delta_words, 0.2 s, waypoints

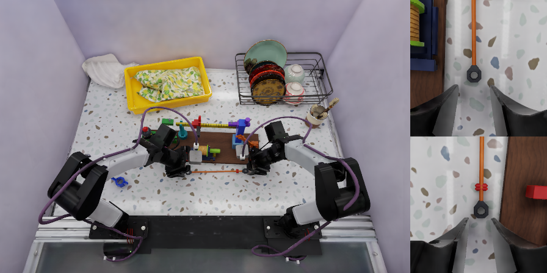R 176 936 377, -64 77 -1, -3 -1 100, 28. L -77 931 374, 63 77 2, 4 0 -100, 42. Camera 966, 0 87 49, 100 -1 0

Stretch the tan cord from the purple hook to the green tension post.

R left 7 down 10 away 4 tipaway 1 cw 1 tipright 1 open 1 L right 6 down 7 away 5 tipaway 1 ccw 1 close 1
